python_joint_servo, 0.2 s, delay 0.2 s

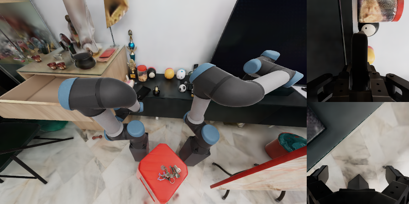R joints -238 -101 104 -94 -89 -17, 333 -531 755, 2 -1 -100, -66 -75 -1, 85. L joints -172 -97 156 -57 -238 91, 356 303 583, 91 -41 -2, 2 0 100, 17. Camera -328 115 1277, 68 4 -73, 8 -100 1
right.servo_j([-4.159, -1.769, 1.816, -1.640, -1.562, -0.297])
right.gripper.move(0.085)
left.servo_j([-3.007, -1.702, 2.717, -0.990, -4.162, 1.583])
left.gripper.move(0.017)

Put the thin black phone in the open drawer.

left.servo_j([-3.008, -1.756, 2.701, -0.919, -4.162, 1.583])
left.gripper.move(0.000)
